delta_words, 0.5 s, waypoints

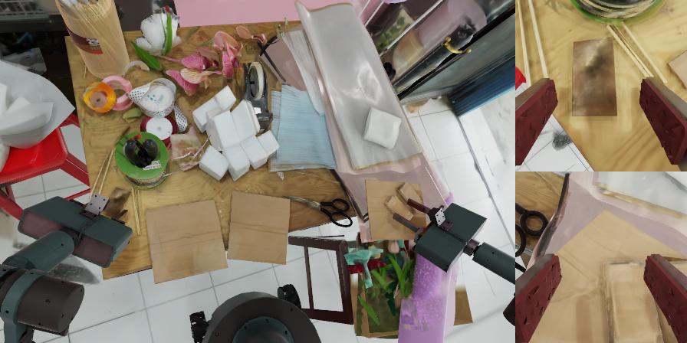R 529 647 115, -49 63 60, 78 1 63, 50. L -151 681 99, 20 86 47, 92 -1 -39, 49. Camera 721, 22 94 28, 97 -23 0

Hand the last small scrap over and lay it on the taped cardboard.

R right 3 down 4 near 1 tipright 1 open 1 L left 4 down 27 near 3 tipaway 0 close 1
